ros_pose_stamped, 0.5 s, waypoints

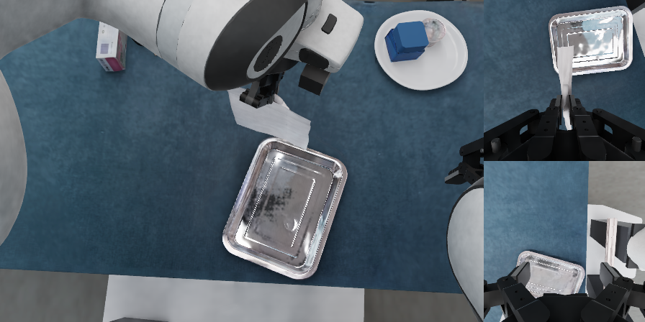R 312 -301 299, -4 2 -100, -100 -2 4, 85. L 476 -55 276, 0 -3 -100, -92 38 -1, 9. Camera 208 -41 794, 29 3 -96, 9 -100 0
right_pose: {position: {x: 0.3121, y: -0.3014, z: 0.2988}, orientation: {x: 0.713, y: -0.701, z: -0.019, w: 0.007}}
right_gripper: {position: 0.0850}
left_pose: {position: {x: 0.4757, y: -0.0553, z: 0.2759}, orientation: {x: 0.555, y: -0.832, z: 0.012, w: 0.010}}
left_gripper: {position: 0.0089}

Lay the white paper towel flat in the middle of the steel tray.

right_pose: {position: {x: 0.3124, y: -0.3014, z: 0.2986}, orientation: {x: 0.713, y: -0.701, z: -0.019, w: 0.007}}
left_pose: {position: {x: 0.5158, y: -0.1210, z: 0.2615}, orientation: {x: 0.588, y: -0.809, z: -0.001, w: 0.003}}
left_gripper: {position: 0.0002}
